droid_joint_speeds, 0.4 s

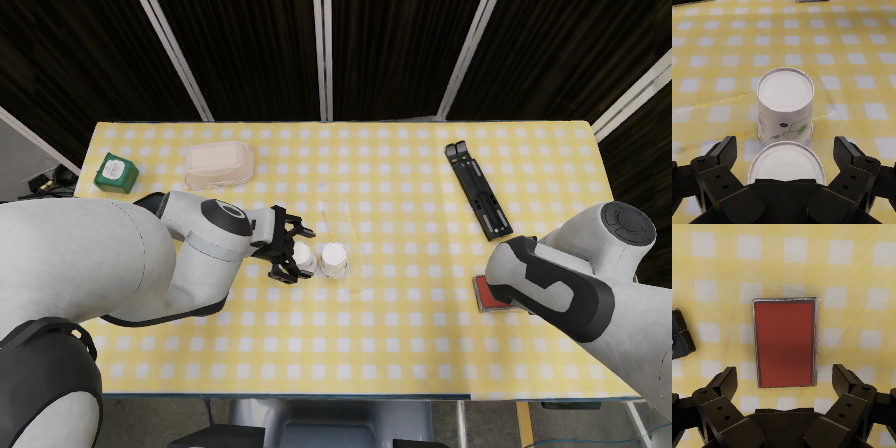R joints -3 7 -13 -147 4 153 18, 432 -379 89, -1 0 -100, -99 -14 1, 85. L joints 1 20 -10 -136 -74 138 100, 468 62 67, 3 -71 -71, -100 -4 0, 85. Camera 224 -20 867, 37 4 -93, 7 -100 -1

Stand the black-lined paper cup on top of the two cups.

[0.00, 0.00, 0.00, 0.00, 0.00, 0.00, 0.00, 0.00, 0.00, -0.01, 0.00, -0.01, 0.01, -0.01, -0.01, 0.01]
